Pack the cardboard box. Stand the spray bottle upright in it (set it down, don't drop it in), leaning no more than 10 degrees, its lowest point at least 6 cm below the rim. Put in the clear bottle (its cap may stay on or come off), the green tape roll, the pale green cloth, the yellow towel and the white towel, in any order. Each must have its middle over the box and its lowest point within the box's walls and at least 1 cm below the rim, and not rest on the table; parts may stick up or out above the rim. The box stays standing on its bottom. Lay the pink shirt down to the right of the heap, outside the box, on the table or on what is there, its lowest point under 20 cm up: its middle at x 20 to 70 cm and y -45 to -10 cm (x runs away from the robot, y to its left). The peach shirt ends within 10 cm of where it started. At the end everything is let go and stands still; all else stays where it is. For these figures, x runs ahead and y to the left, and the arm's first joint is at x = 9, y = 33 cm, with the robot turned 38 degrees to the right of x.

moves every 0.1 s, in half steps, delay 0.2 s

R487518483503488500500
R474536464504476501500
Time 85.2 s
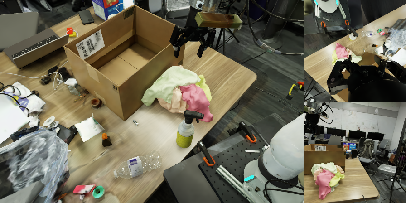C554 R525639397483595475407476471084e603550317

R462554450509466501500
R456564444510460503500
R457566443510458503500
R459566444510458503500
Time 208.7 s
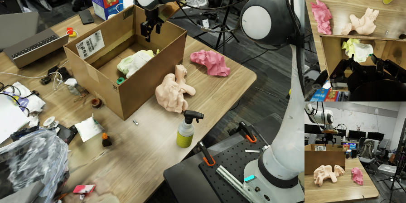C554 R496665458499600501440500420066e569570365

R534486404502494501500
R531488404503494502500
R529490408503494502500
R529492408503494502500
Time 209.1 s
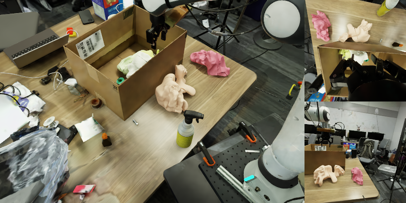C554 R502663444501600498443499418065e575562356

R530490411505494503500
R527490414504494505500
R527490414504496505500
R526488413504496505500
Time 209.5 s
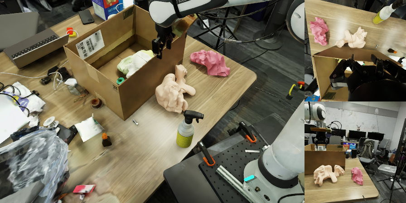C554 R508664429502600498446500416065e581556346

R523486413504496505500
R520486411504496508500
R518484412504496508500
R517484414503498510500
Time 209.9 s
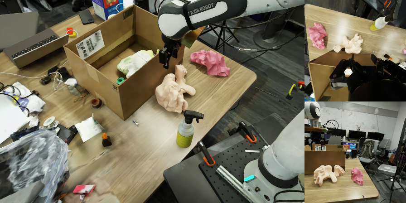C554 R514664416503600498449500414065e588552336

R516482413501498508500
R516482413501498508500
R514482414503496510500
R514482414503496510500
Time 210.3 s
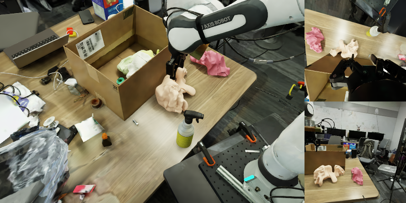C554 R520664401504600498452500412065e596550325

R514480414503496510500
R513480416503496510500
R510478417503498510500
R509478423503498510500
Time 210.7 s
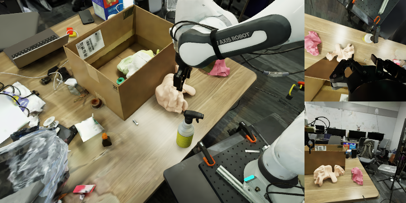C554 R526665387504600499455500411065e604550315

R506476430501498508500
R502476442503500507500
R496474458501502506500
R493474465501502506500
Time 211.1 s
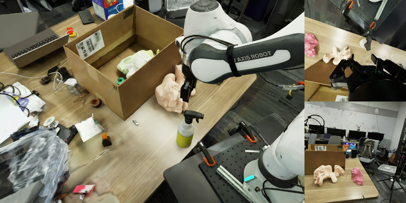C554 R530665377503600500457501410065e612552306

R488474469498502506500
R487476471498504506500
R484476474498504506500
R483474476499504504500
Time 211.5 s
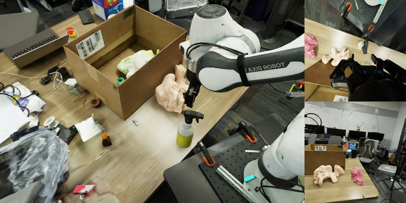C554 R532665373502600500458501409065e616553302

R483474476
R483474476499504504500
R481474479498504506500
R479474485498504506500
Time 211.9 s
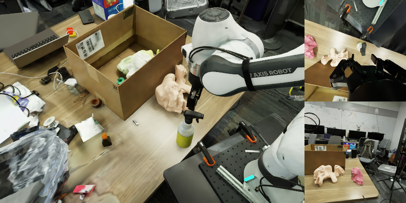C554 R533665369502600501459501409065e619555300

R478474489498504506500
R476474493499504504500
R475474494499504504500
R476476495
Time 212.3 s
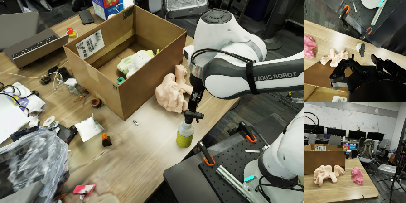C554 R534665368502600501459501409065e620555298

R481480499
R487486501
R493494503
hold
